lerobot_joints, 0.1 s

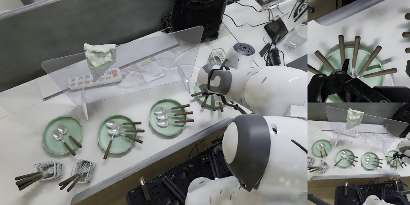R joints -11 1 -26 -146 2 143 -14, 346 -265 175, -7 4 -100, 42 91 1, 89. Camera 138 173 1039, 34 -17 -92, -45 -89 0
{"j1.pos": -11.1, "j2.pos": 1.1, "j3.pos": -25.9, "j4.pos": -145.7, "j5.pos": 1.7, "j6.pos": 142.6, "j7.pos": -14.0, "grip.pos": 100}

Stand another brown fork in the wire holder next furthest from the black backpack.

{"j1.pos": -14.0, "j2.pos": 4.6, "j3.pos": -27.5, "j4.pos": -144.6, "j5.pos": 6.3, "j6.pos": 148.8, "j7.pos": -24.5, "grip.pos": 100}
